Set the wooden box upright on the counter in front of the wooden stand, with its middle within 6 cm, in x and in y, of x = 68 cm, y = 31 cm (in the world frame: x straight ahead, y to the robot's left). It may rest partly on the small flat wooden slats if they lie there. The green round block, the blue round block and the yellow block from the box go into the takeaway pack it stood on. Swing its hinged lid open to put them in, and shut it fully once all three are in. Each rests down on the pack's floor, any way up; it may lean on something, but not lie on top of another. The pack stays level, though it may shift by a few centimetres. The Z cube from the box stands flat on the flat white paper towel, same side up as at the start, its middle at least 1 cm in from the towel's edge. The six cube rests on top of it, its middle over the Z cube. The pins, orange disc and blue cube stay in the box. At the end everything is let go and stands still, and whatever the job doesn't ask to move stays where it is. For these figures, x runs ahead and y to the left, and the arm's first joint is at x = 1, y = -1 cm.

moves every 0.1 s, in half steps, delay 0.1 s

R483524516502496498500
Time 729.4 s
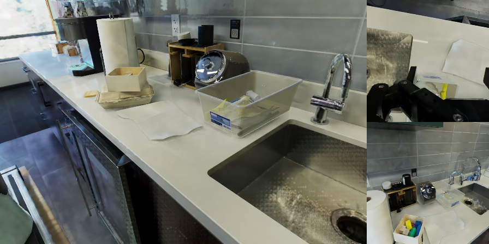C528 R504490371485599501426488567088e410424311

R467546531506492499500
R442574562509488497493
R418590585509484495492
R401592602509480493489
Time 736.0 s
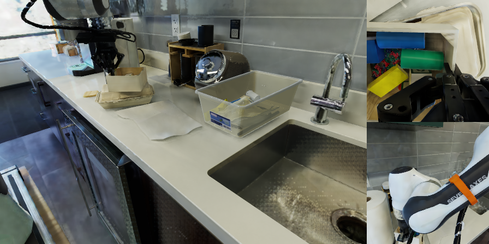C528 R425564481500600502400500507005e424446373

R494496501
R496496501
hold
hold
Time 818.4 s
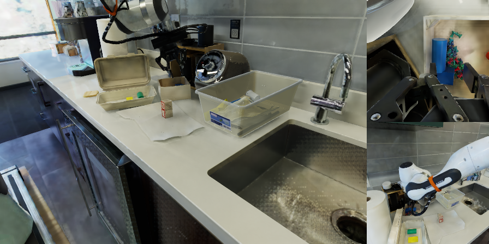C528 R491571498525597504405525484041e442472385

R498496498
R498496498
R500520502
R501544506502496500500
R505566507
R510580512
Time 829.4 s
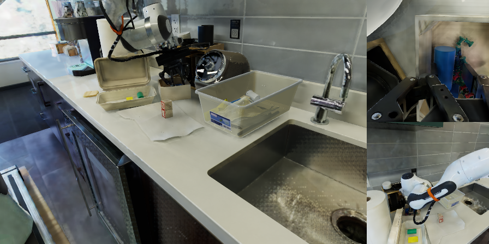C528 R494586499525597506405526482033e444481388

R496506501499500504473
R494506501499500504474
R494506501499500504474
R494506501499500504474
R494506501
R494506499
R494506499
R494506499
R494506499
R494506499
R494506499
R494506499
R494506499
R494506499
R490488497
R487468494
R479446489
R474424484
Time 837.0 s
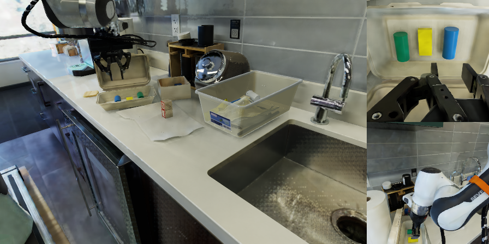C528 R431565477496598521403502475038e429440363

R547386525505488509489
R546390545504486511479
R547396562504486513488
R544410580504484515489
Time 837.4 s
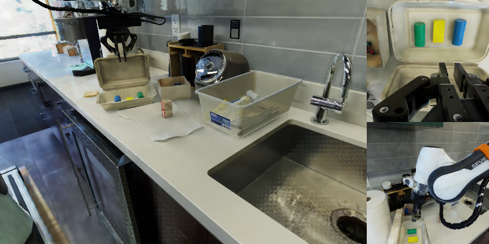C528 R440547478495597522404501473017e429435356

R544424594505482517500
R538448609505482517500
R534470619505482519500
R528496624505484519500
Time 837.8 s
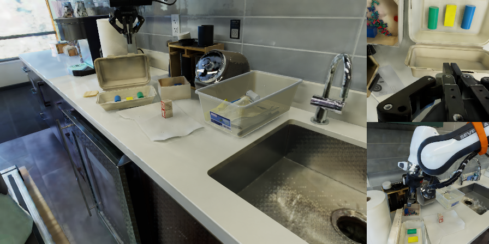C528 R448531487491597523405499468006e432438359

R523512627505484519495
R518530620505484517514
R515540614504486513500
R515550599504488511500
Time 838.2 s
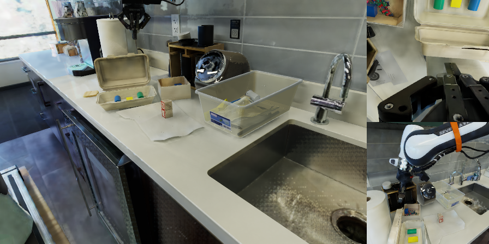C528 R450530501484596523407493463008e437448369

R515556589505488509492
R515560573505490507485
R517562561503490505488
R515562547504492503500
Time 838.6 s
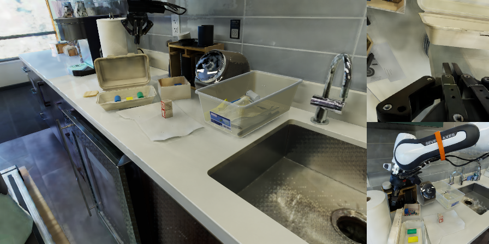C528 R450536509480595523409490461007e440457377

R514560539504494503500
R514556530504494503500
R516552527506494501500
R518550525506496501495
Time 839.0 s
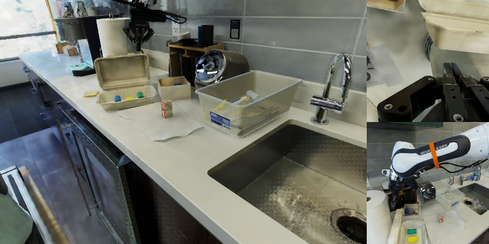C528 R449545512479595521409489459005e441464381

R518550525508496501514
R516548525508496499500
R516546525508496499500
R515536522508496499493
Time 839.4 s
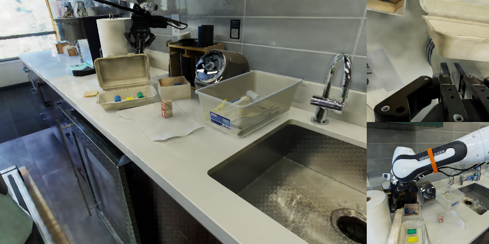C528 R449549512478595521409488459012e441466382

R515526521508496499486
R515518519508496499489
R515516519506496499500
R516516517506496499500
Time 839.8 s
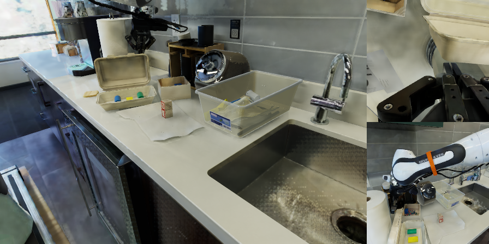C528 R450552513478595521409489459005e441467383

R516516517506496499500
R514514516506496501500
R508510513
R504504511
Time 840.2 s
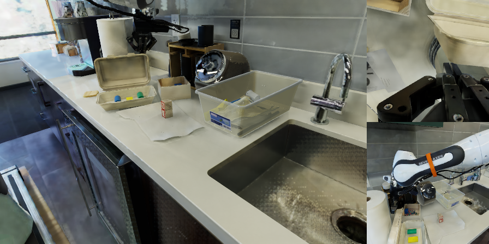C528 R451553514479595523410490458005e442468383

R503500507
R499496504
R498494502
R494496499
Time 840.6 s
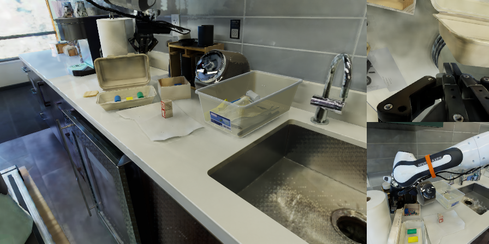C528 R452554515479595524410491457005e442469384

R494498499
R494500497
R497500495
R497500495
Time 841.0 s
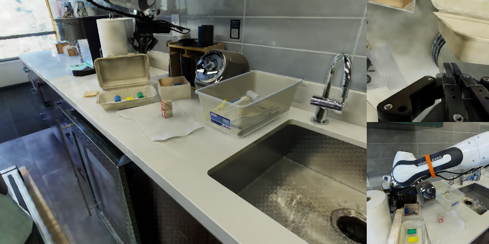C528 R452554516479595524410491457005e442469384

R499500496
R499500496
R499500496
R499500496
R497500495
R497500495
R496500497
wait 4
R496498483500502498495
R491498468501506496514
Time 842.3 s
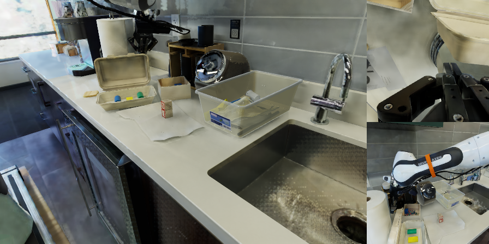C528 R451554515478595524410490457005e442470384

R489496454503508494500
R486492443503510492500
R489488429503512492493
R490488418502514490486
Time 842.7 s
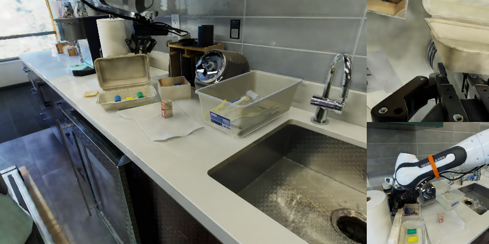C528 R449555511479595525410491458018e442464381

R492490408502516490489
R495492402502516490500
R495500398502516490500
R496506396502516490500
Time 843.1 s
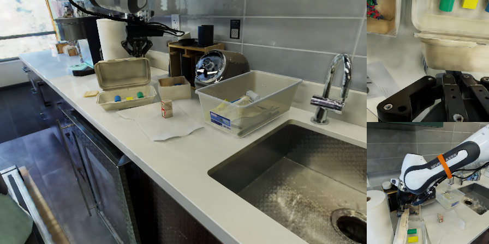C528 R448555502483595526408493463005e441454374

R494516396500516490500
R494522396500516490495
R492530404500514490514
R494534410500514490500
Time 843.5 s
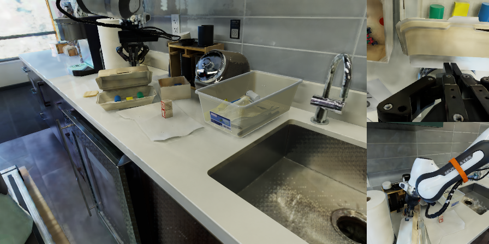C528 R446558491486596526406495467005e439447368

R493540424500512490500
R494542436497510491492
R495542453497508491486
R495542467497506491489
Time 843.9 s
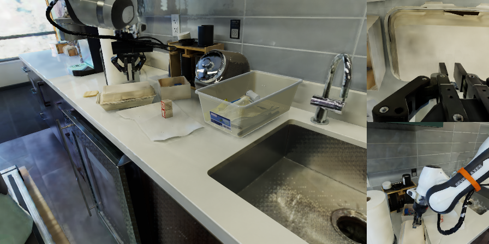C528 R444567479489596524404496471012e436443364

R499532480500504490500
R500526490502504490500
R502516498503502492500
R506508503503502492500
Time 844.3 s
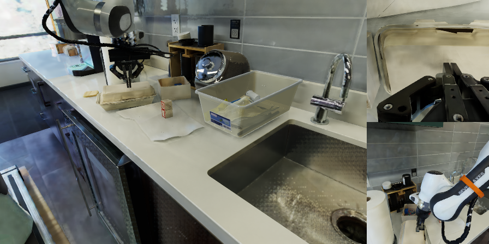C528 R442572475490597522404496472005e436444365

R507504505503502492495
R509502505503502492514
R507500505503502492500
R507500507503502494500
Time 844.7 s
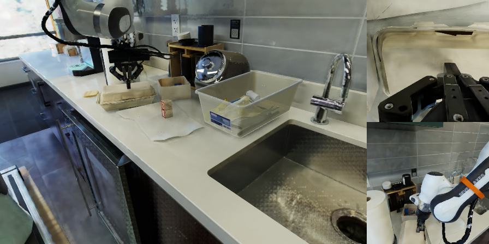C528 R442573474490597521404497472003e435444365

R505500505503502494493
R504500503503502496486
R502502500502502498488
hold
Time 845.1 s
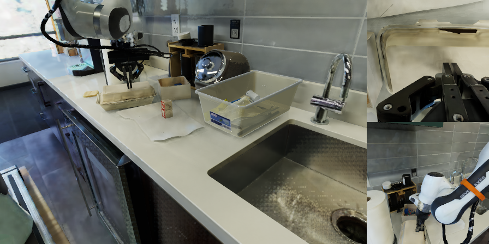C528 R443573475493597523404500473007e435444366

hold
hold
hold
hold
R509472493500500500532
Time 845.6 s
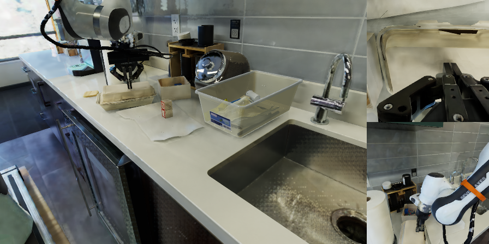C528 R443573475494597523404500473005e435444366

R520444489500500500532
R529418482500500500540
R530400474498498502540
R523404471495498503540
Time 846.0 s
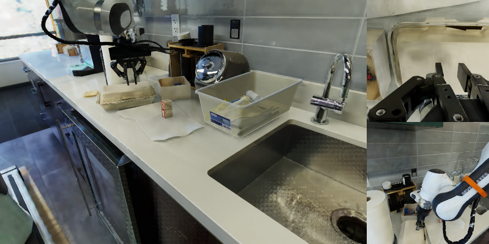C528 R447568475495597525403502475031e434442363

R513416470495496503540
R500446474495494505540
R491472478497494506533
R487490482497494506523
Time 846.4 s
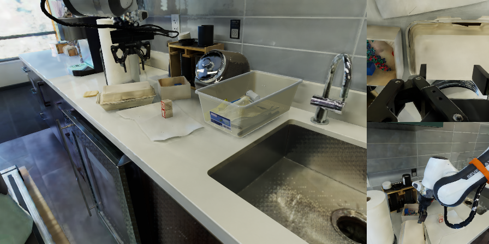C528 R451556474497597525403503476069e432437357

R486498484497494506514
R488498486497494506505
R489494490497494506500
R493492491497494504500
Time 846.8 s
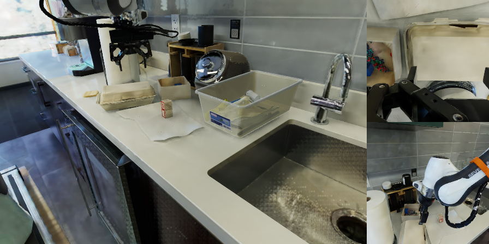C528 R450557472495597524403502475087e432436356

R497492493
R499494496
hold
hold
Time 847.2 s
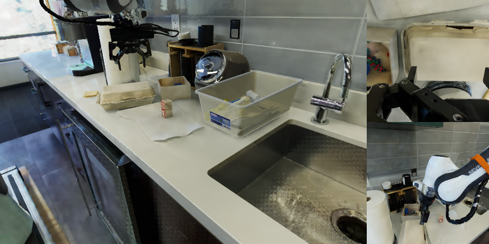C528 R449555472494597523404500473087e432436356

hold
hold
hold
hold
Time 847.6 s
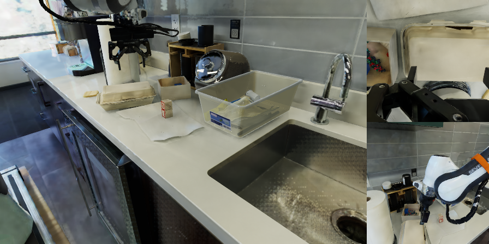C528 R449555471494597523404500473087e431436356

hold
hold
hold
hold
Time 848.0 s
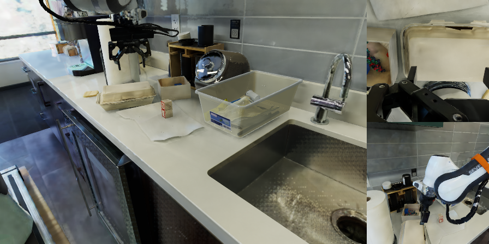C528 R449555471494597523404500473087e431436356

hold
hold
hold
hold
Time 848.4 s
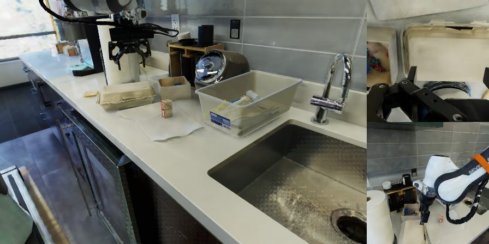C528 R449555471494597523404500473087e431436356

done
